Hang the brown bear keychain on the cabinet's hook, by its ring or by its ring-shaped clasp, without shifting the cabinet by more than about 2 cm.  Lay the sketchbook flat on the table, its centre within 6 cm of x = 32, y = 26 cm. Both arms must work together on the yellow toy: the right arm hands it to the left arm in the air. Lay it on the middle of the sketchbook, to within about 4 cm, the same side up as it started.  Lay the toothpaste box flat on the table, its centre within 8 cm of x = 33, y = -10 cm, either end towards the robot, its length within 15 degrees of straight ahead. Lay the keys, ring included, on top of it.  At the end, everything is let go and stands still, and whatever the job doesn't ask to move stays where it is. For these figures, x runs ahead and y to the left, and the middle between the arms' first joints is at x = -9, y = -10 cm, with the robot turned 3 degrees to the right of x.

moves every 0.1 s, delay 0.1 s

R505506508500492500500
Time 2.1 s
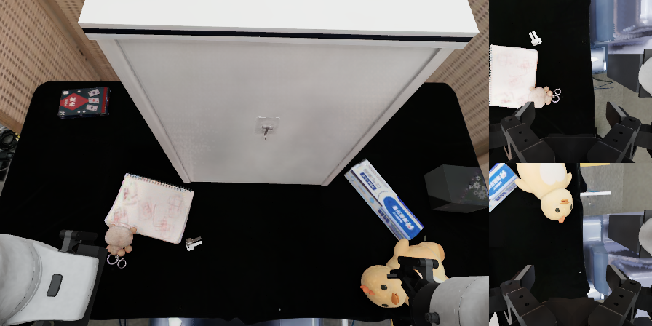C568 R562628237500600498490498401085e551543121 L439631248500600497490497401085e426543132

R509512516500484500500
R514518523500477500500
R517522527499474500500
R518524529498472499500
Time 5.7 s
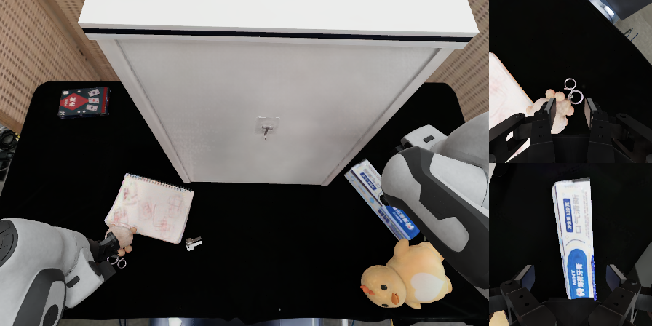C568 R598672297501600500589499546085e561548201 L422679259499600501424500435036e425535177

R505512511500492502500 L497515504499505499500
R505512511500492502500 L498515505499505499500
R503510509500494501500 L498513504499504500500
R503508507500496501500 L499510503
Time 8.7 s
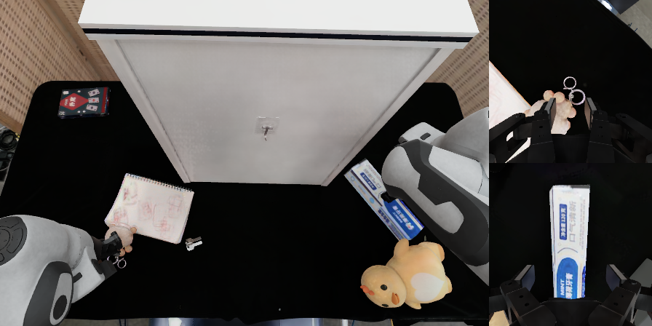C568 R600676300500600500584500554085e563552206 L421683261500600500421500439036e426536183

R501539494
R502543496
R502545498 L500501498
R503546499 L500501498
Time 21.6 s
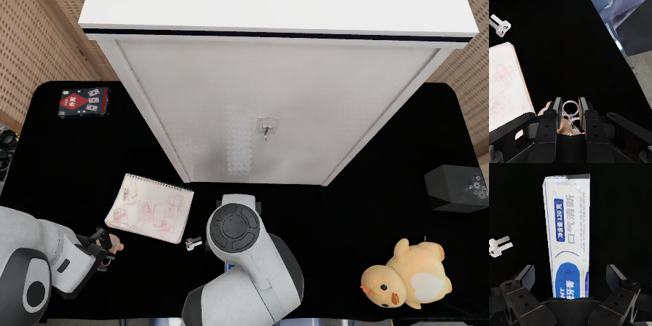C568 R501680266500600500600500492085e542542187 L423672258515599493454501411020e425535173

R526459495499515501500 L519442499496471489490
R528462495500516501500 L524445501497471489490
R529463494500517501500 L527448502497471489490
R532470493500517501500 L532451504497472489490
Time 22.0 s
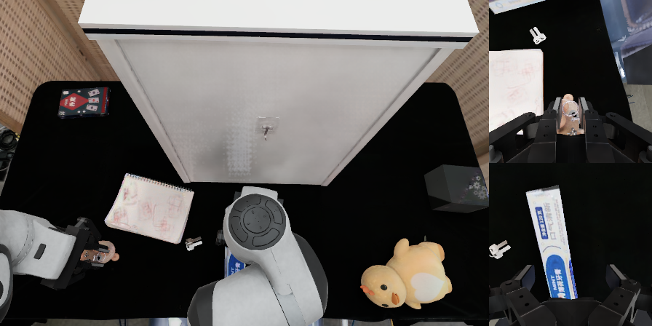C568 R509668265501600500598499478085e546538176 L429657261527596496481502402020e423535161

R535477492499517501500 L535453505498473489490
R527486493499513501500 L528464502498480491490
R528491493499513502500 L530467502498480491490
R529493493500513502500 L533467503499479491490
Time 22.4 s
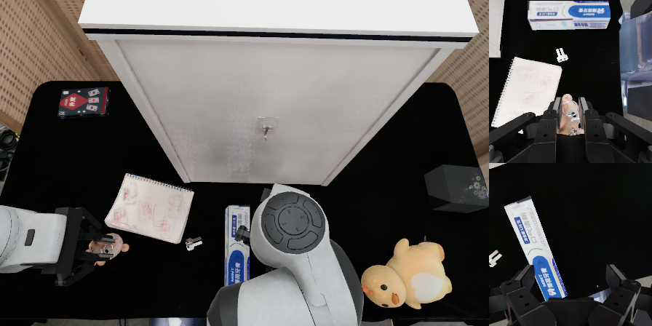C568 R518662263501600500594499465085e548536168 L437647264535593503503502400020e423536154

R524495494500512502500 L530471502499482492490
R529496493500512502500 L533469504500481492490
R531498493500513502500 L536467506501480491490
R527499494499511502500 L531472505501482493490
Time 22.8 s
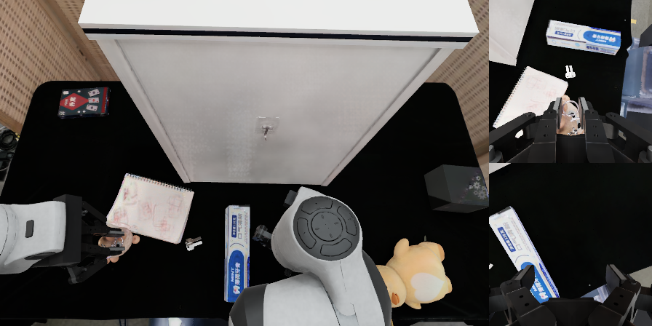C568 R527661262501600500589499454085e550535164 L445639266541591510522501402020e424537150

R530499494500512502500 L533470506502481492490
R531499494500513502500 L535469506502479492490
R526499495500511502500 L530474504502481493490
R529499494500511502500 L532473503503480493490
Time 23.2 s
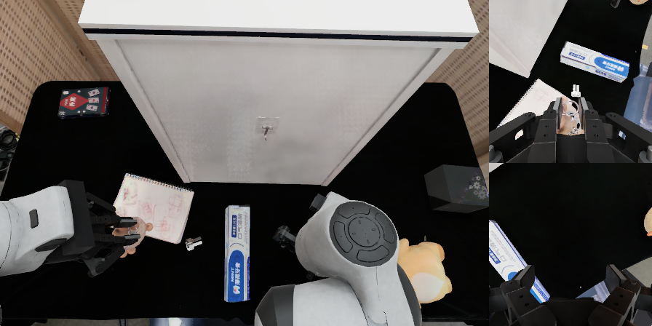C568 R537662260501600500583499445085e551535161 L454631270545587519539500408020e424538146

R532500494500512502500 L534472504504479492490
R527500495501511502500 L529476501503482493490
R530500495501512501500 L531474501504481493490
R532499496501512501500 L532472502504479492490
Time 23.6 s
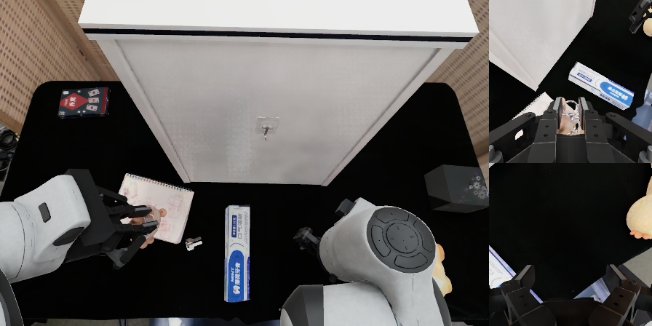C568 R546662257501600499577499436085e553535159 L463624274545584530554501416020e425539142

R527499497501510501500 L527476501504481493490
R532499497501511501500 L530475501505480493490
R536500496501513501500 L531474503506478493490
R529500497501510500500 L524480500505482494490
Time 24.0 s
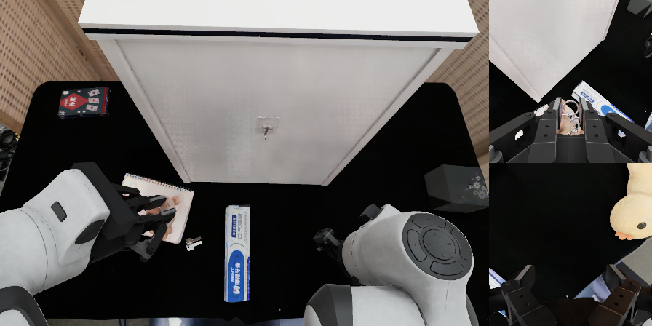C568 R554662256500600499570499429085e553535157 L471618277544580541568501426020e427540139

R534500497501511500500 L527480501505480494490
R537500496502512499500 L527479504506477493490
R542500496502514499500 L531477508507475493490
R545500495502514499500 L534476511508474494490
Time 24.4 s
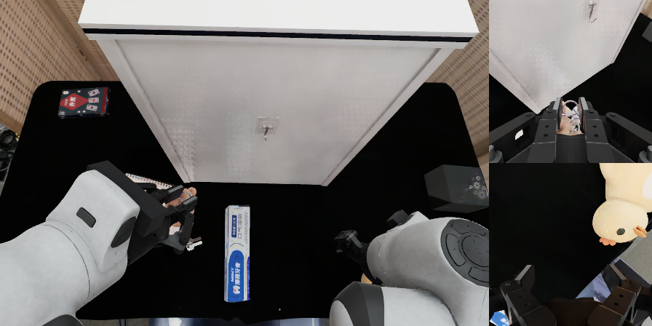C568 R565662253500600499560499420085e554535156 L482611280537574556582501443020e432541137

R536500498502511500500 L526481509506479495490
R534500498502511500500 L527482514506480496490
R533501499502511499500 L528482519506480496490
R531501500502510499500 L527483521506481497490
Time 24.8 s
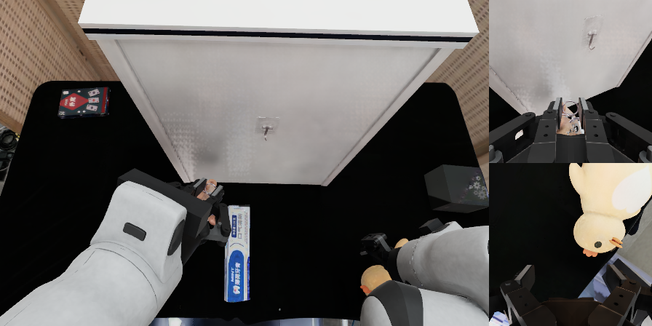C568 R575662251499600499550499413085e555535155 L491607283528569567592501461020e442542136

R534501499502510499500 L531486523506481497490
R534502500502510499500 L530489523507481498490
R533502500502510499500 L527490522507481498490
R525502502501507499500 L517492516505486499490
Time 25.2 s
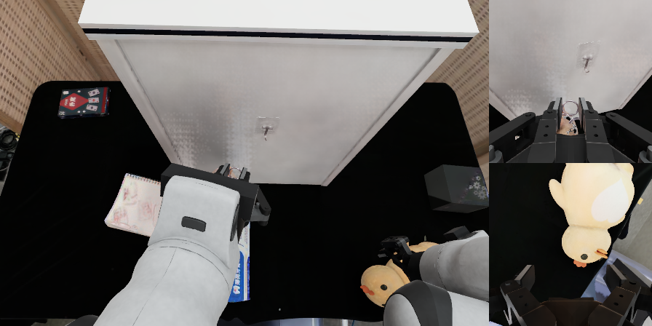C568 R584662249499600499541500409085e556535155 L502605289518564575597499477020e456545138

R521502503501506499500 L512491513505487500490
R519502505501505499500 L508491511505488501490
R519502505501505498500 L508492510505489501490
R519502506501505498500 L507494508504489502490
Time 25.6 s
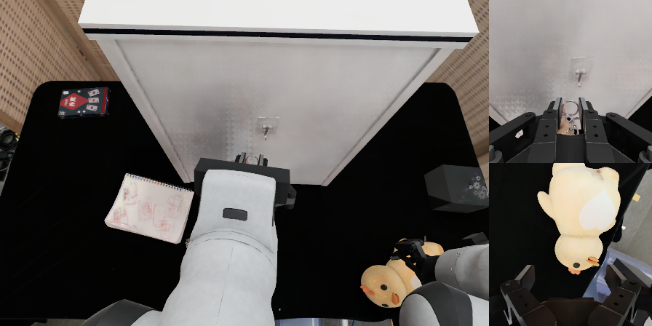C568 R588662247499600499536500407085e556535155 L507604292512561579599498486020e466550138

R518502507501504499500 L505495506503490502490
R517503507501504499500 L504495505502491502490
R517503508501503499500 L503495505502491502490
R517503508501503499500 L503496505502492502490
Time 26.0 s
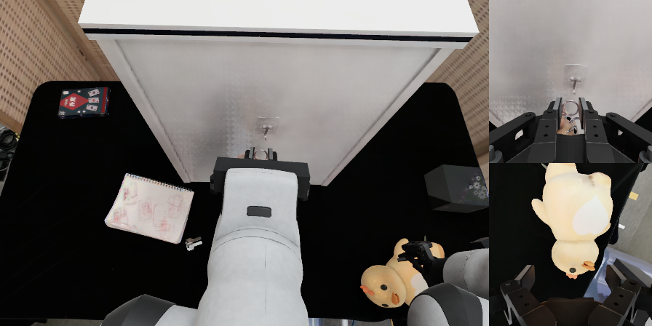C568 R591662247499600500532500405085e556535155 L510603294508559580600497492020e473554138

R516503508501503499500 L502496505502492503490
R514503509 L500497504502493503490
R512503510 L498498502502494503490
R510503510 L496498501501495503490
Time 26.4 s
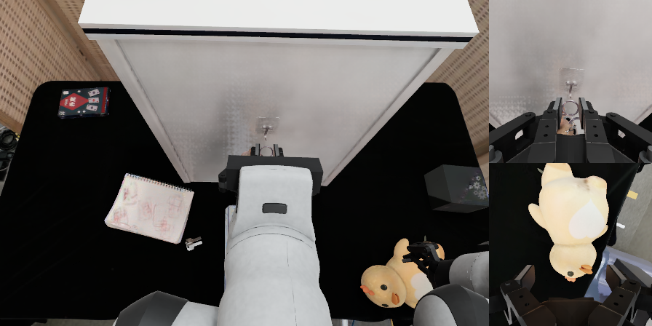C568 R593662246499600500530500405085e557535155 L512602295505558581600498495020e476557137

R509503510 L495499500501496502490
R509503510 L495498500500496502490
R508503509 L495499501500496502490
R506502507 L496498501501497502490
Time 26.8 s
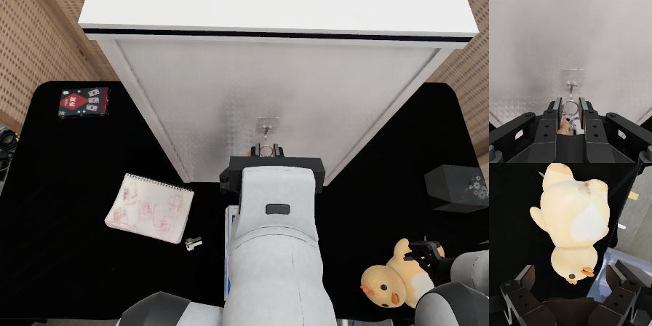C568 R594663248500600501530501405085e557535156 L511603295503558581600498497020e478558137

R503501504 L497498500
R501500502
hold
R498499499
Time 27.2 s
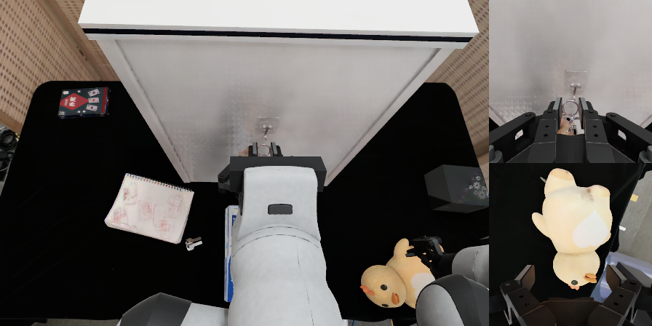C568 R596663249500600500530500405085e558535158 L511602295501557582600500499020e479560136

R498499499
R498499499
R498499499
R498499499
R498499499
R498499499
R499499498
R499499498
R499499498
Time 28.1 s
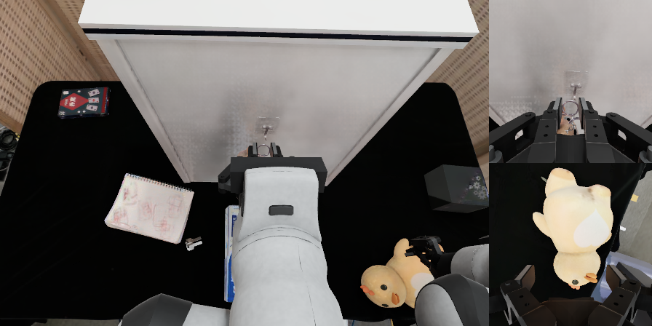C568 R595663249500600500530500405085e558535158 L510602295500557582600500499020e479560136

R499499498
R499499498
R499500498
R499500498
hold
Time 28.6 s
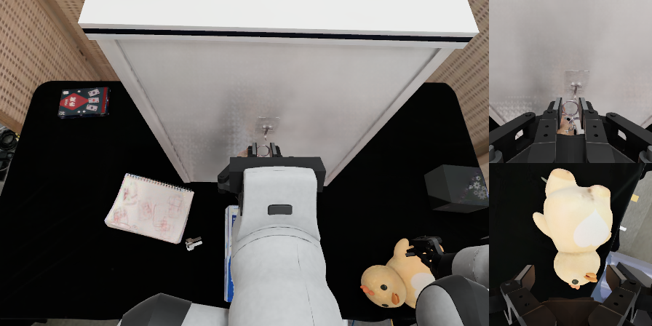C568 R595663249500600500530500405085e558535158 L510602295500557582600500500020e479560136

hold
hold
hold
hold
L502503505
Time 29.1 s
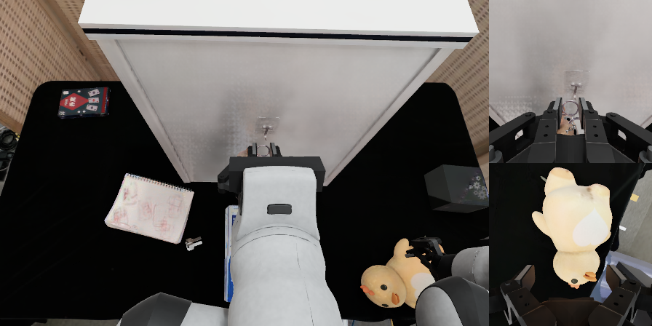C568 R595663249500600500530500405085e558535158 L510602295501557582600500499020e479560136

L503506509
L503509513
L501507513
L501505514
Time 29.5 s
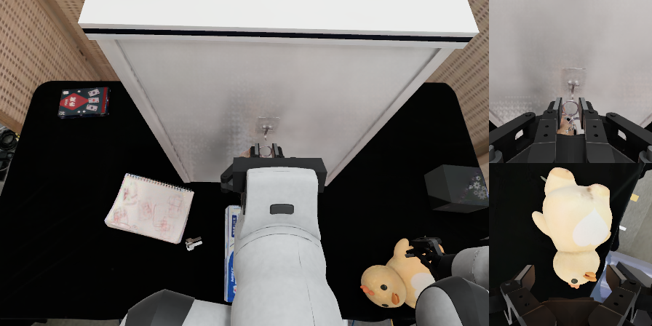C568 R595663249500600500530500405085e558535158 L511605296501557582600500499020e479559138

L502502514
L504501514
L505501515
L505501515
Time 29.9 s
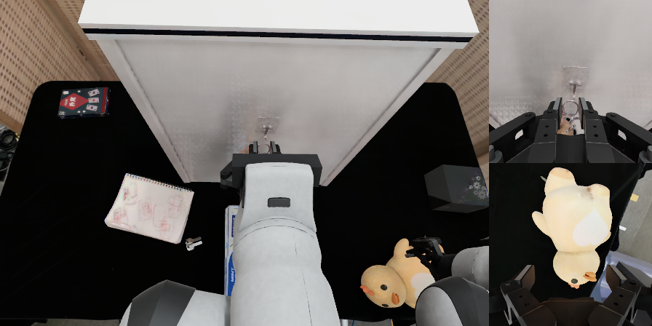C568 R595663249500600500530500405085e558535158 L511606298501557582600500499020e480559140

L505501514
L504499512
L503498509
L503497508
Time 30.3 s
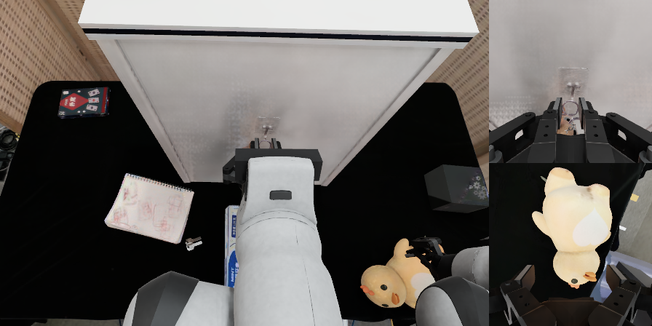C568 R595663249500600500530500405085e558535158 L512608300501557582600500499020e481559142

L503497507
L503497507
L502497507
L502497506
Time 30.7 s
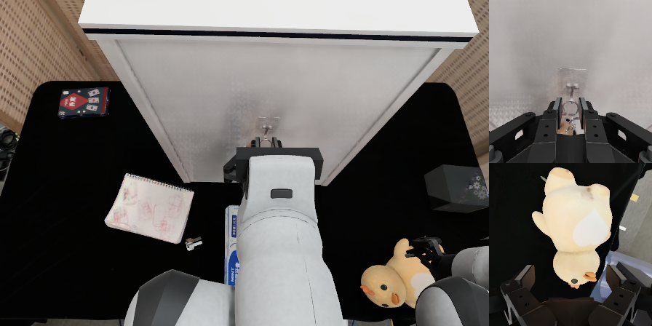C568 R595663249500600500530500405085e558535158 L512607301501557582600500499020e481559143

L501498504
L501499502
hold
hold
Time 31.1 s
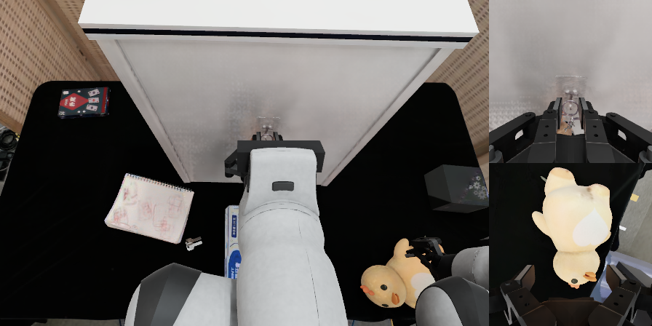C568 R595663249500600500530500405085e558535158 L512606302501556583600500499020e482559144

L500502498
L499502498
L499501498
hold
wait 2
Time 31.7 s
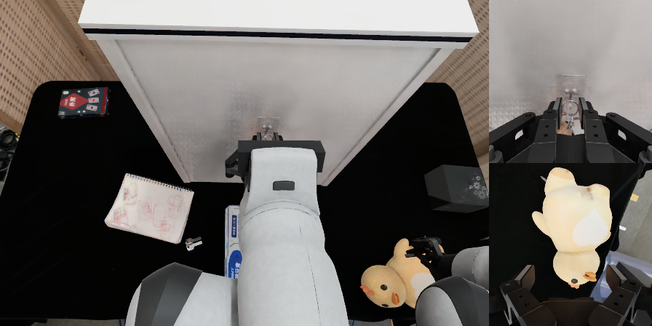C568 R595663249500600500530500405085e558535158 L512607302501557582600500499020e482559144

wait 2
L500502501
L500504502
L500507504
L500509505
L499512506
L499512506
L500511505
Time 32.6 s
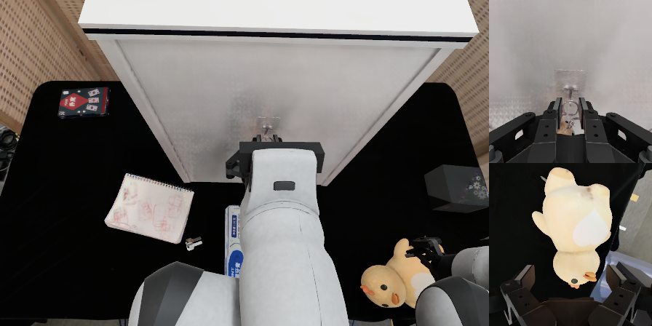C568 R595663249500600500530500405085e558535158 L512610302500558581600501499020e483559145

L500510504
L500507504
L500505503
L500504503
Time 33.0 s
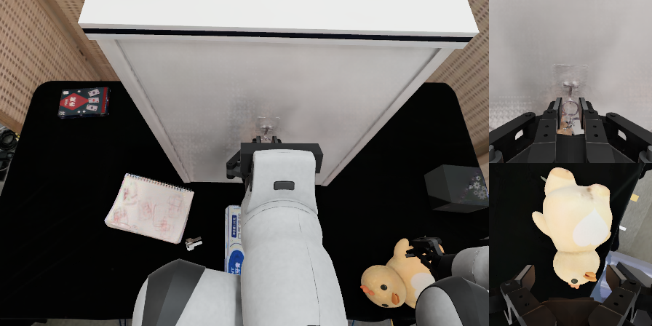C568 R595663249500600501530501405085e558535158 L512612303500558581600502499020e483559146

L500504502
L500503502
L500503502
L499503502
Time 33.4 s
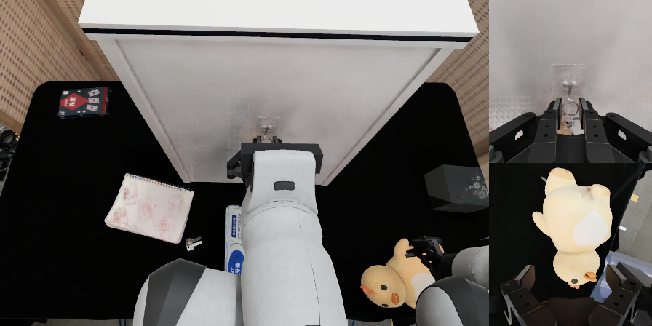C568 R595663249500600501530501405085e558535158 L513612303501558582600501499020e483559147

L498502501
L498501500
hold
hold
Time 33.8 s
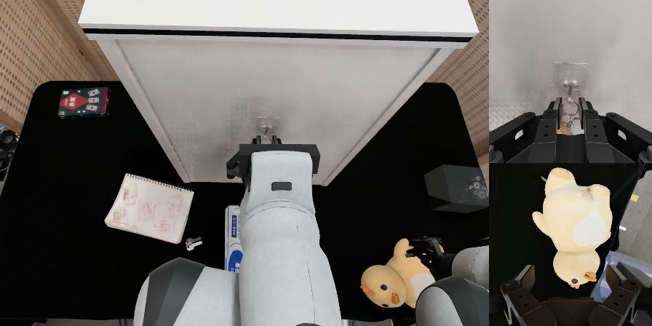C568 R595663249500600501530500405085e558535158 L512613304501557582600500499020e483559147

hold
hold
L500500499500500501527
L500500499500500501527
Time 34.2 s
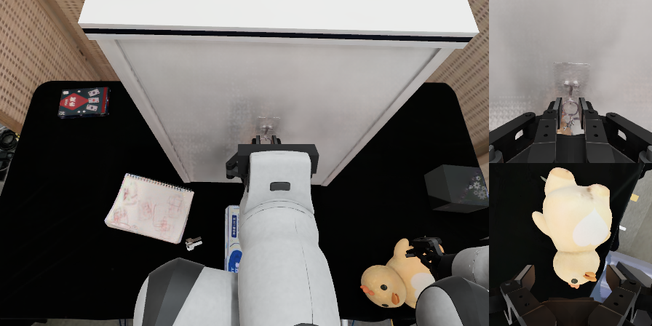C568 R595663249500600500530500405085e558535158 L512612304501557582600499499021e483559147

L500500499500500501526
L500500499500500501517
L500500499500500501508
hold
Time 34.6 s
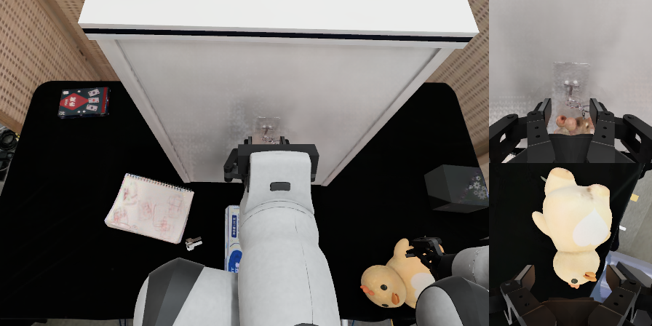C568 R595663249500600500530500405085e558535158 L512613304501557582600499499047e483559147

hold
hold
hold
hold
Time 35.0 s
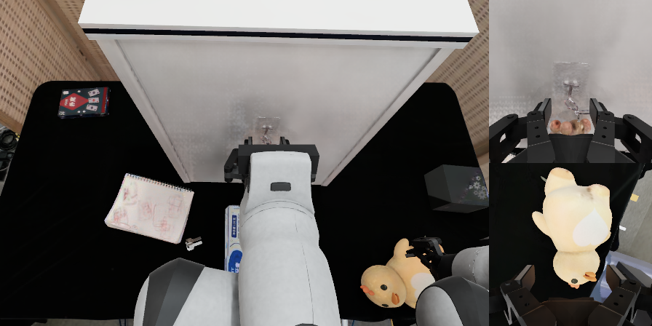C568 R595663249500600500530500405085e558535158 L513613304501557582600500499047e484559147

hold
hold
hold
hold
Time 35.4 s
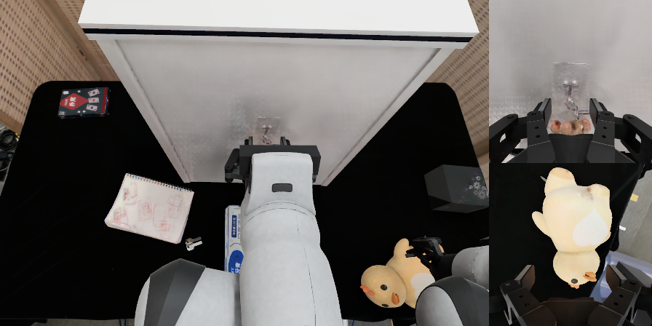C568 R595663249500600500530500405085e558535158 L513612303501557582600500499047e484559146

L499486480
L499472461
L496469448499500499500
L492472443499500500500
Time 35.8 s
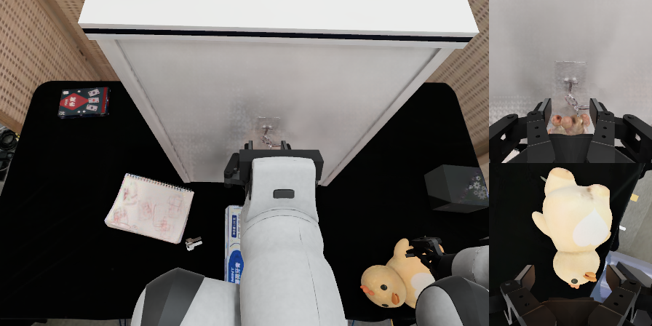C568 R595663249500600500530500405085e558535158 L513608297501558581600500499047e481560139

L486481447498499500500
L475501459494496501500
L467518470490494501500
L463530478487493500500
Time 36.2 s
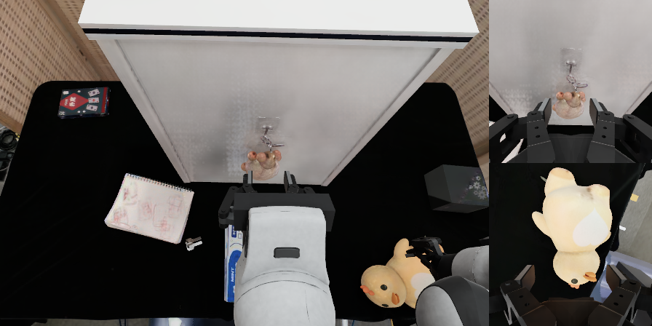C568 R595663249500600500530500405085e558535158 L510605282501563578600500499047e474563126

L471525487490494500500
L473527490490495499500
L474530490489495499500
L471535488487495498500
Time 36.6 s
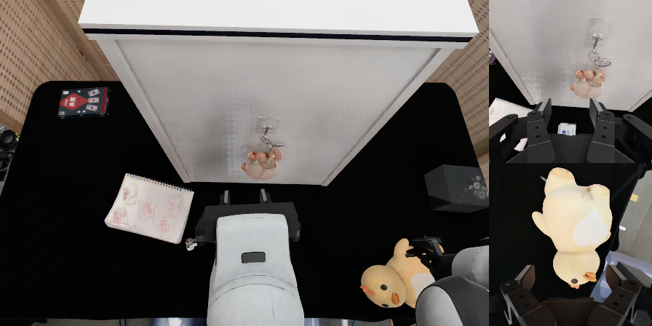C568 R595663249500600500530500405085e558535158 L502612279496570572600501505047e473563123

L477530490489497498500
L477532490489497497500
L477535489488497497500
L474540488486497497500
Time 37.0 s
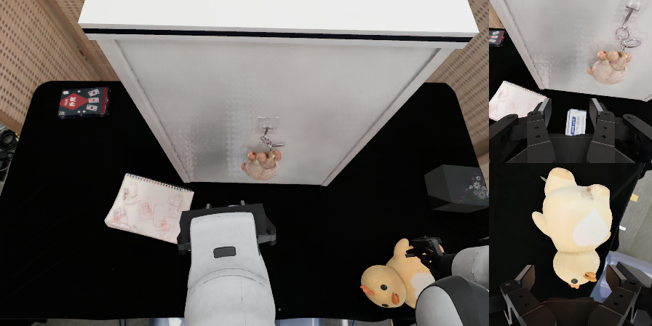C568 R595663249500600500530500405085e558535158 L493621275493577563599501510047e471562124

L479534490488498497500
L478534490487498497500
L478536489487498496500
L476540488485497496500
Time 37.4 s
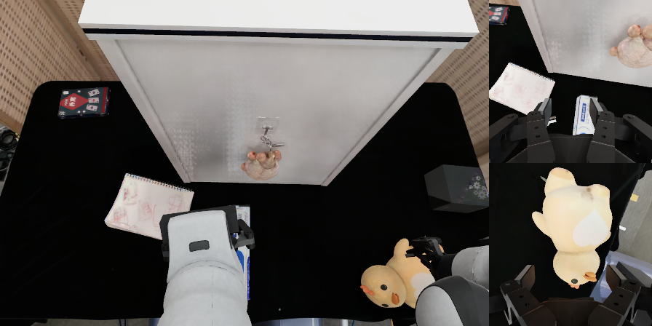C568 R595663249500600500530500405085e558535158 L487630273491583555599501514047e470559125

L480534490488498497500
L480535490487497496500
L479537491486497496500
L476541491485496496500
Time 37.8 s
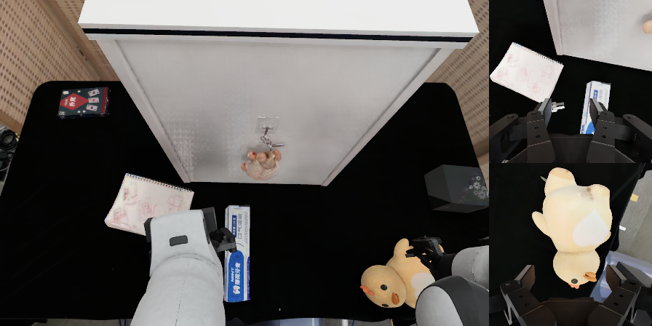C568 R595663249500600500530500405085e558535158 L480640269491589545598501517047e468556129

L480534494487497496500
L480537496486496495479
L482539496485496495479
L481544495484495495483
